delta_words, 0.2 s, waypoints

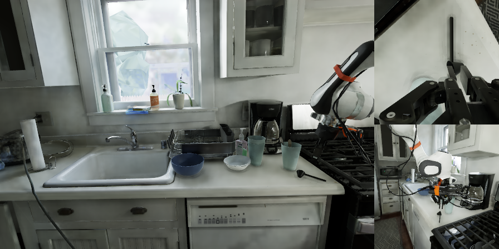R 546 361 781, -20 97 14, -64 -2 -77, 14. Camera 452, -1 22 98, 100 4 0

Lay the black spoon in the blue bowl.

R left 1 down 16 near 5 ccw 2 tipright 1 close 1
